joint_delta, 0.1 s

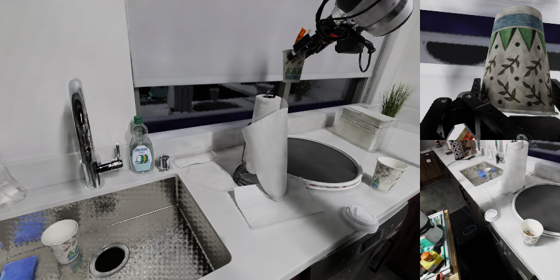R joints -13 10 9 -97 27 152 -39, 781 -41 439, 72 18 -67, -25 97 -1, 80. Camera 140 560 468, 83 -36 -42, -37 -93 5

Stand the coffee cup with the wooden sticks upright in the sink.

R579468488481335514727499
